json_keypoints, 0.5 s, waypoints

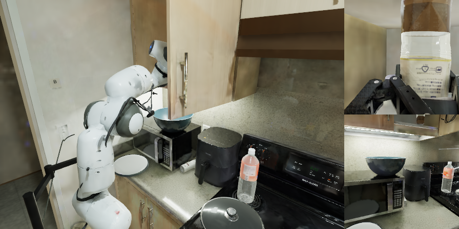R 733 41 762, 89 -38 -27, 39 92 -2, 57. Camera -232 -530 858, 71 61 -33, 65 -76 0
{"arm": {"points": [626.9, 86.4, 794.1, 718.2, 5.4, 763.0, 748.2, 76.2, 761.6]}}

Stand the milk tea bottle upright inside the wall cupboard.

{"arm": {"points": [657.6, 78.3, 799.4, 758.7, 19.1, 767.7, 771.9, 53.6, 766.8]}}
